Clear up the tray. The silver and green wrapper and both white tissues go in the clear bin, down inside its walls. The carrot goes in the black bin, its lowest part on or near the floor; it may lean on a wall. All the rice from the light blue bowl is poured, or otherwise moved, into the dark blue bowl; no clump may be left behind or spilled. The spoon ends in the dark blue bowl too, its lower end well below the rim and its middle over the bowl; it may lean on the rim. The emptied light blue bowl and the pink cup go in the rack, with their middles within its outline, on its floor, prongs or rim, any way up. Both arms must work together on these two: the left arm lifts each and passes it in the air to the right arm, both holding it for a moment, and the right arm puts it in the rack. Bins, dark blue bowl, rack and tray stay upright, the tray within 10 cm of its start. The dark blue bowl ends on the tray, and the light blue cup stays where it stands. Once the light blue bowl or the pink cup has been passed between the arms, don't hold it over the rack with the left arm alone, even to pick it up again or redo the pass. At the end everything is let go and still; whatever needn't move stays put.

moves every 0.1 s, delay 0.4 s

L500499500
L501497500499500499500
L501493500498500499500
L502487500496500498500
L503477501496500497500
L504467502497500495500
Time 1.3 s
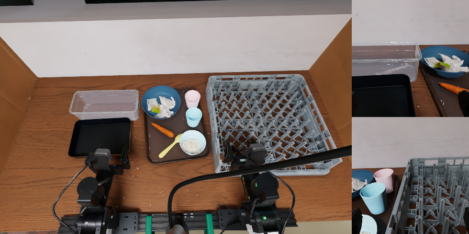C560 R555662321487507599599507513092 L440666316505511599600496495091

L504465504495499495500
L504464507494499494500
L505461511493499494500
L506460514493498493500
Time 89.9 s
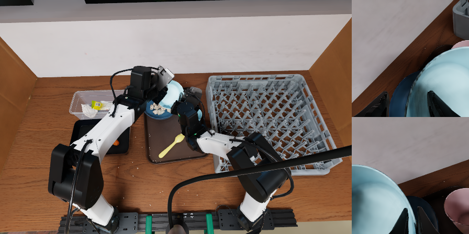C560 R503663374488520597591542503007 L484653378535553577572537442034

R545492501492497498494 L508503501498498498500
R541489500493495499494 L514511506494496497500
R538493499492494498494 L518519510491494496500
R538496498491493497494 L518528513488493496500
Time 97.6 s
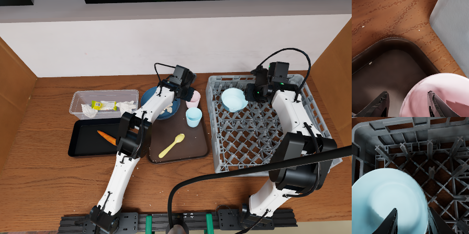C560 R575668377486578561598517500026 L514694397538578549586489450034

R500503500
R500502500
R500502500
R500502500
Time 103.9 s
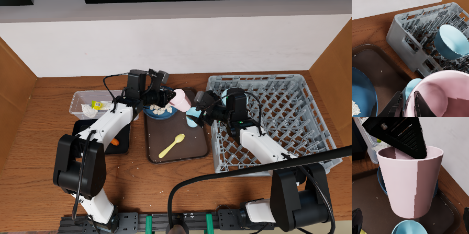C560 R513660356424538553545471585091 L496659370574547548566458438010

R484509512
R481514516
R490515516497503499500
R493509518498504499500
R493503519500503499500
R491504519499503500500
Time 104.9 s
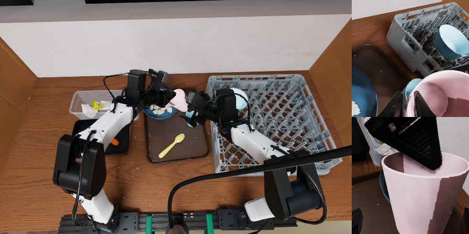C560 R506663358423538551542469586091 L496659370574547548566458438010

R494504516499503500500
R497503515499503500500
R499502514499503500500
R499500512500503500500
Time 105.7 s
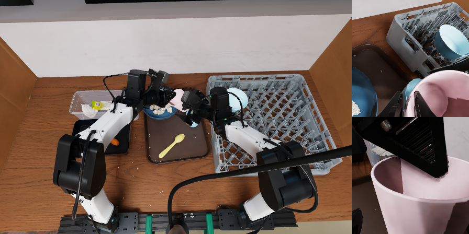C560 R502666361424539551542469585091 L496659370574547548566458438010

R500500505
R500499503
hold
hold
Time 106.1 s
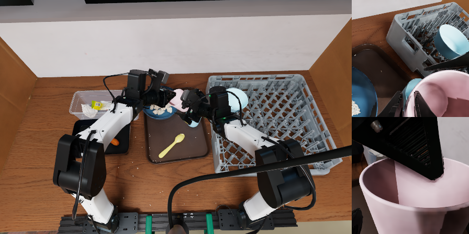C560 R501666363424539552543469585091 L496659370574547548567458438010

hold
hold
R500500500500500499494
R500500500500500499494
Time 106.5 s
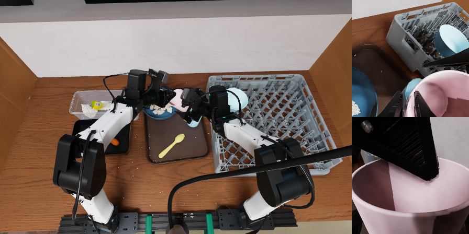C560 R502666364425539553544470584091 L496659370574547548566458438010

R500501500500500500488
R501502499500500500488
R501502499500500499488
R501502499500500499488
R501502499500500500488
R501502499500500500488
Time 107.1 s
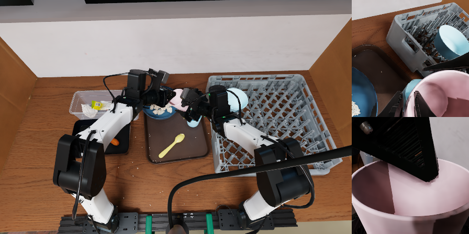C560 R501665364425538554544470584078 L496659370574547548566458438010

R501502499500500499494
R501502499500500500494
R501502499500500500494
R501502499500500500504
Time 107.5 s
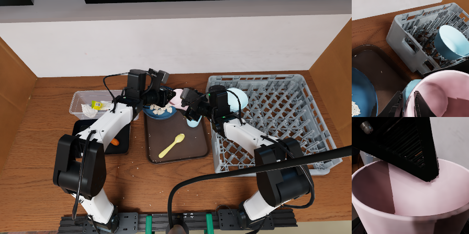C560 R501665364425538554544470584068 L496659370574547548567458438010

R501502499
R501502499
R500502499
R501502499
R501502499
R500502499
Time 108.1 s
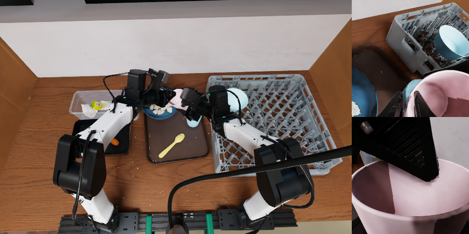C560 R501665364425538554545469584068 L496659370574547548567458438010

R500502499
R500502499
hold
hold
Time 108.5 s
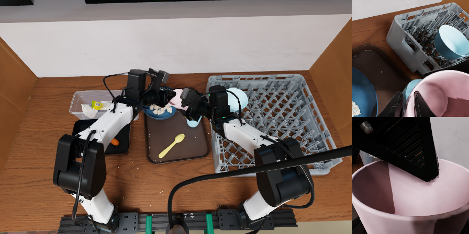C560 R501665364425538554545469584068 L496659370574547548566458438010

L500500500500499500528
L500500500500499500528
L500500500500499500519
R500497501
R500497501
R500497501
R500497501 L491489496
R500497501 L481478492
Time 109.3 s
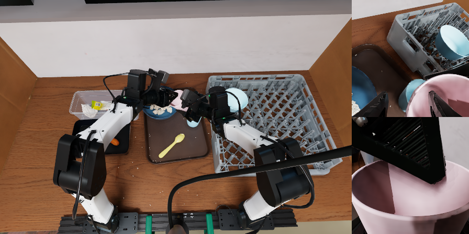C560 R502666363425539554544470584068 L496659371574547548567458439036

R500497501 L474465489
R500497501 L481460492505502498500
R513500494496498494500 L493473488507505501500
R526503487493496488500 L501495479505506506500
R523492491499495490500 L502504480503506507500
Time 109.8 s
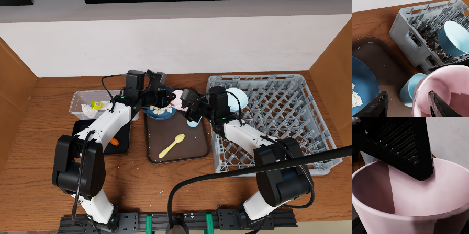C560 R502666363425539554544470584068 L492660369572551547569455443036

R526476495505494490500 L501512477502505509500
R529476490503492488500 L501518474501505511500
R524479493504493491500 L501516477501504510500
R526480495506493490500 L500516477502504511500
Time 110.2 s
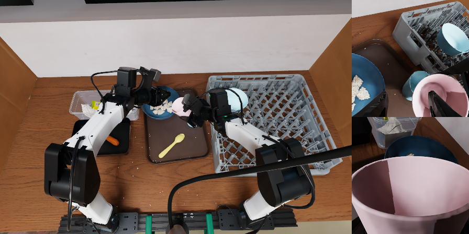C560 R506674359428553545540479589068 L488655367571551548569458441036

R529485489502492487500 L499519475502504512500
R525485493503493490500 L499516477501503510500
R528484496505493488500 L499517477501504511500
R533487491502493486500 L498520475501503512500
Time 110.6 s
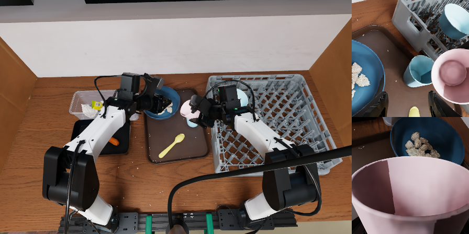C560 R516674355434565538533480592068 L489660362568558545571463440036

R528489494502494488500 L498516478501503510500
R530491496503493486500 L498518477500504511500
R534494492500493484500 L497520475500504512500
R530497494500494487500 L498517477500504510500
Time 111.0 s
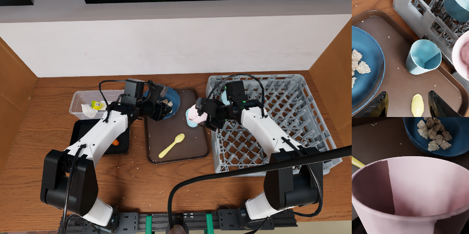C560 R524674349440575527524485596068 L489666356563565543573470439036

R533500495499494485500 L498518477501503511500
R536504490496493484500 L497520476501503512500
R530504493497495486500 L497516478500503510500
R534504493497494485500 L496518478500503511500
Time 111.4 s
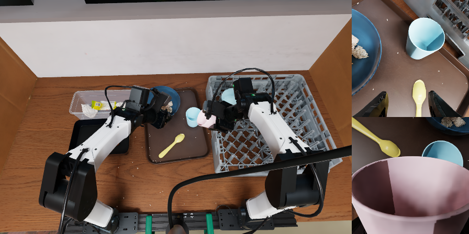C560 R534673344449584520516487598068 L490672350557572540574476437036

R538504489494494483500 L496520476500503512500
R533504492496495486500 L497518478500503510500
R533506493496494485500 L495518478500503511500
R532506490495494486500 L494517479500503511500
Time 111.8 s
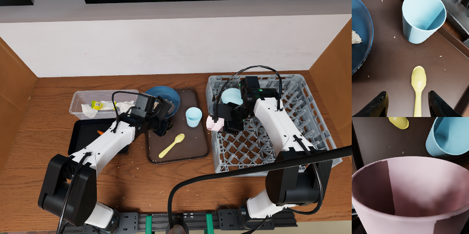C560 R543674341460591513509490599068 L490678345550577538575483436036

R533507489494495486500 L496517478500503511500
R525504495497496489500 L495511484500503508500
R518508498498497492500 L494509486500502507500
R514511498499498494500 L495509487500502506500
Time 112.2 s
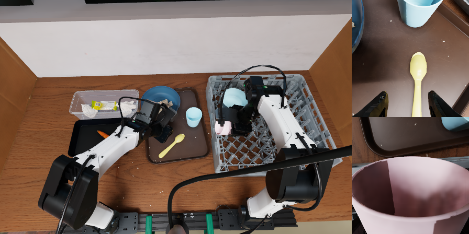C560 R553676337472596505503496600068 L491684339543583536575489434036

R512514497498499495500 L496510484500502506500
R511516495497499496500 L496509485500502505500
R510515495497499496500 L496507487500502505500
R509515495497499497500 L496505490500502504500
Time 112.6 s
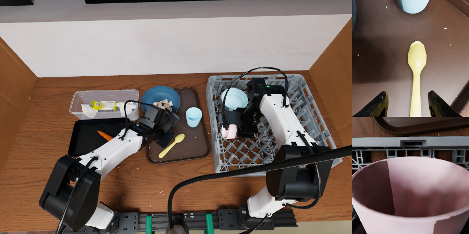C560 R559677335482598500499499600068 L491688336538586535574494434036

R509514495497500497500 L497505490500502504500
R508515495497500497500 L497506489500502504500
R508514495498500497500 L497507488499502504500
R507511495498500498500 L496505489499502503500
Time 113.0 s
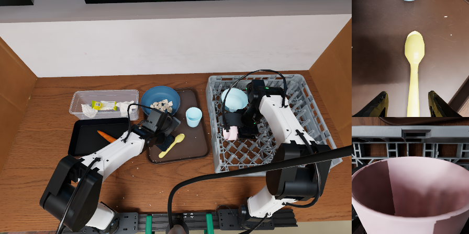C560 R561680334485599499498500600068 L490691333534588534574497433036

R506508495 L496504491
R505506496 L496504491
R505506497 L496504491
R505506497 L496503492
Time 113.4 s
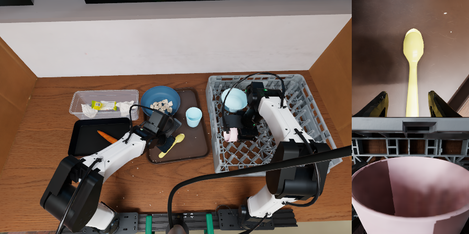C560 R562683334486599499497501600068 L491691332533588534574499432036

R504504497 L496503492
R502503498 L498501494
L499500496
L500499498
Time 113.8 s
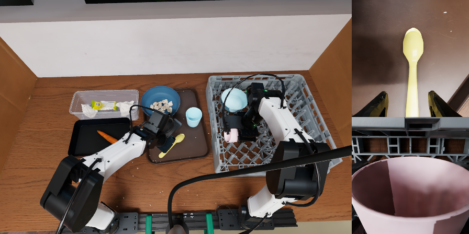C560 R562684333487599498498502600068 L491692332533588534574499432036

hold
hold
hold
hold
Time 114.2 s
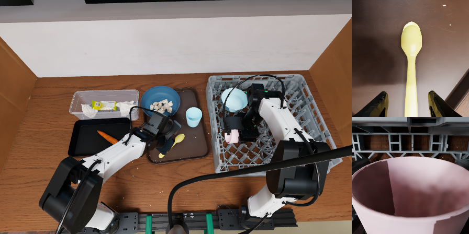C560 R563684333488599497497502600068 L490692331532589533573499431036

R500500500500500500524 L501515501
R500500500500500500524 L503529502
R500500500500500500514 L503534501
R500485500 L501542499497501502500
R500471500 L502543500497501502500
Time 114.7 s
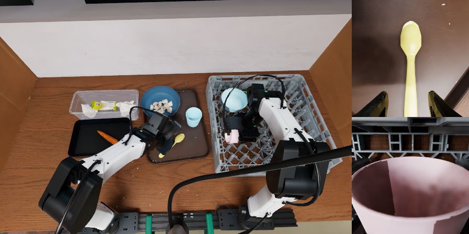C560 R563685333488599497497503600073 L490693330532589533573500431036

R500461503 L502542500497501502500
R501467508504500499500 L500533498497500502500
R501470506504500499500 L499520498
R500471503 L499512499
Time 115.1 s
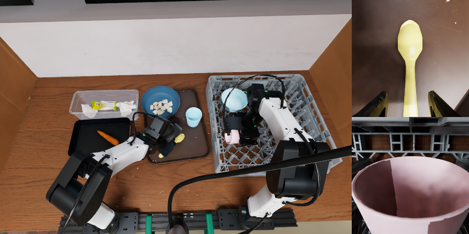C560 R563683332488599496497504600091 L491701332533588535572500431036

R500471504 L500509500
R500474504503500500500 L500510499
R500478503 L500510499
R500481503 L499510499
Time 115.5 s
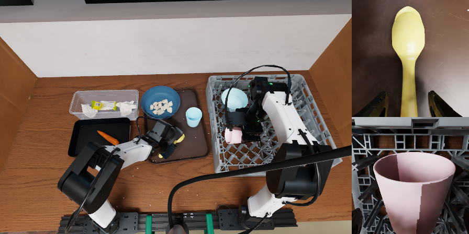C560 R563675332488599495497505600091 L492708332533588534572500430036

R500483503 L499508499
R500483503 L499504500
R500484503
R500486502
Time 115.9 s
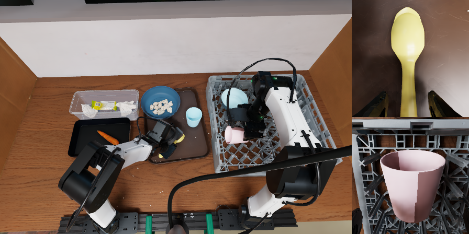C560 R563669333488599496497504600091 L492709332533588534571500430036

R499489502
R499491502
R499493502
R499493501
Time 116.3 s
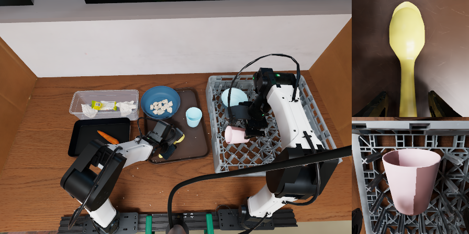C560 R563666333488599497498503600091 L492710331532589533571500430036

R499493501
R499493501
R499495502
R499497501
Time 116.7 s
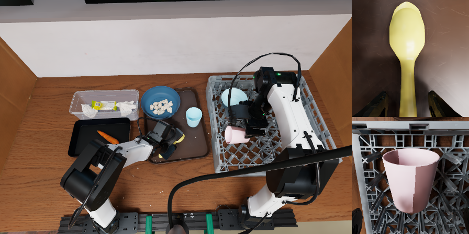C560 R563665333488599497498503600091 L492710331532589533571500430036

hold
hold
hold
hold
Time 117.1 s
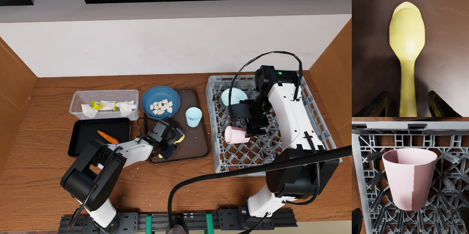C560 R563664334488599498498502600091 L492710331532589533571500430036

L500501500500500500464
L500501500500500500464
L499501500500500501487
L498501500500500501488
L498501500500500501488
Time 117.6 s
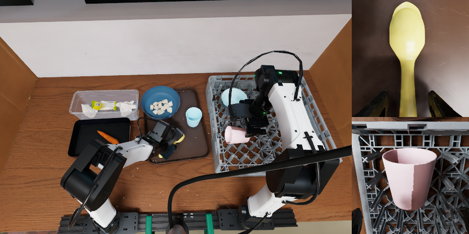C560 R563663334488599498498502600091 L492710331533589533571499430025

L498501500
L498501500
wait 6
L496486507500499502490
L492471515499499502490
L488458531500498502490
L488447544503497500490
L493440553506499498490
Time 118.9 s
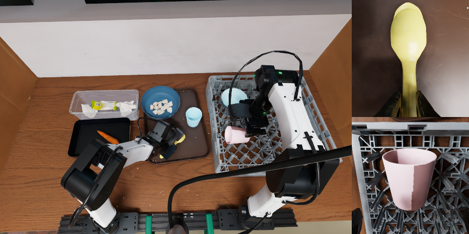C560 R563663334488599498498502600091 L492710331533589532571499430013

L494441553505500497490
L491447551504501498490
L491448551503501498490
L492461549502500498490
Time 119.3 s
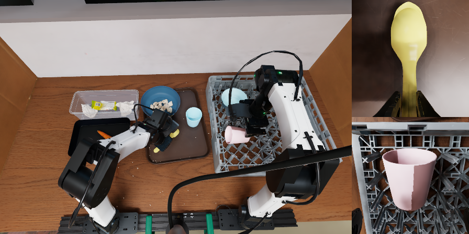C560 R563663334488599498498502600091 L485702338525593526575499433013

L493474548502499499490
L494484539501499499490
L493492538501499500490
L491494540502499500490
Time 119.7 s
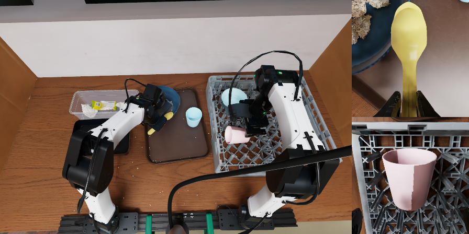C560 R563663334488599498498502600091 L479688354520595525577501436013

L490496540503499499490
L488499540502498500490
L489498539502498500490
L491497537503499500490
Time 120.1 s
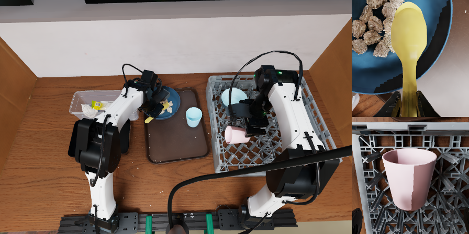C560 R563663334488599498498502600091 L474688366517596522579500439013

L495493527504500499490
L497494521504500499490
L499496517504500499490
L500498515504500499490
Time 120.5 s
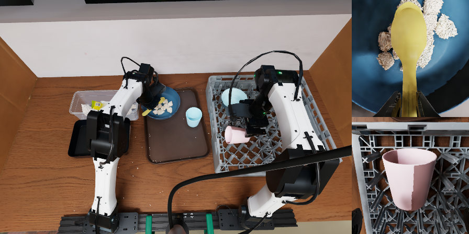C560 R563663334488599498498502600091 L469693377513597519581500442013

L499498513503500498490
L500495513503500498490
L500492513504500498490
L501491511504500498490
